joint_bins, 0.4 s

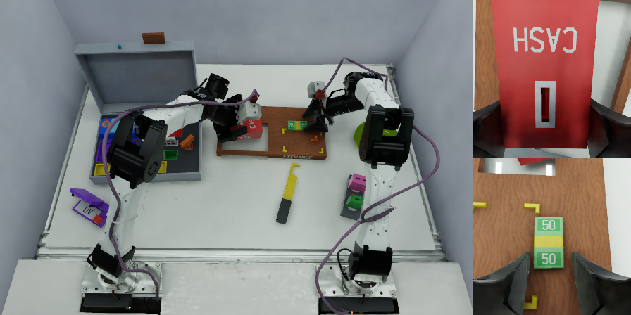R joints -4 146 120 -67 -60 -96, 489 -213 53, 3 87 -50, 100 -2 3, 47. L joints -27 131 98 -25 24 52, 465 23 50, 24 -58 -78, -97 -14 -20, 72. Camera -166 6 976, 49 0 -87, 1 -100 0

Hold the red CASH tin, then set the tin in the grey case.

128 130 131 126 128 127 140 128 128 128 128 128 128 171
